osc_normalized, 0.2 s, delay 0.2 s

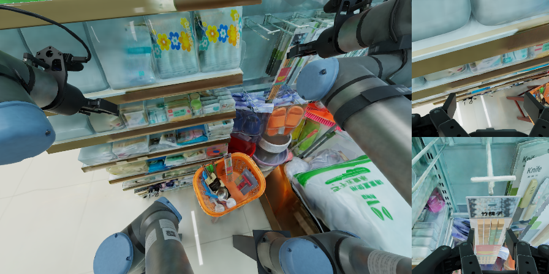R 607 -302 1349, 76 19 -62, 25 -97 0, 43. L 380 347 1271, 48 0 -88, -1 -100 -1, 87. Camera 70 7 1602, 56 2 -83, 3 -100 -1

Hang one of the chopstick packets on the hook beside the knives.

[0.021, 0.003, -0.003, 0.000, 0.000, 0.000, 0.92, 0.000, 0.000, 0.000, 0.000, 0.000, 0.000, -1.00]
